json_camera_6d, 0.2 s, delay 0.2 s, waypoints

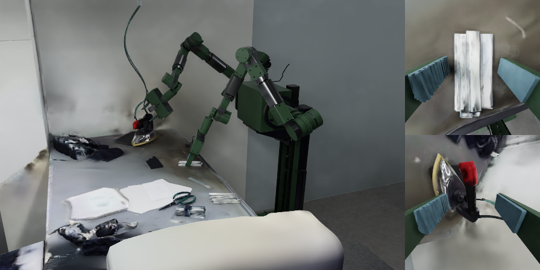R -302 -117 2084, -63 45 64, -57 -82 2, 72. L -69 131 1901, -41 85 34, 5 -35 94, 71. Camera 793, 0 -94 -34
{"right": {"position": [-0.302, -0.117, 2.084], "rotation": [-0.532, 0.353, -0.770, -0.569, -0.822, 0.017], "gripper": 0.072}, "left": {"position": [-0.069, 0.131, 1.901], "rotation": [-0.911, -0.400, -0.097, 0.054, -0.350, 0.935], "gripper": 0.071}}

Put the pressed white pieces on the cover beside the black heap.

{"right": {"position": [-0.302, -0.117, 2.083], "rotation": [-0.539, 0.357, -0.763, -0.575, -0.818, 0.023], "gripper": 0.072}, "left": {"position": [-0.069, 0.132, 1.901], "rotation": [-0.912, -0.399, -0.092, 0.059, -0.350, 0.935], "gripper": 0.014}}
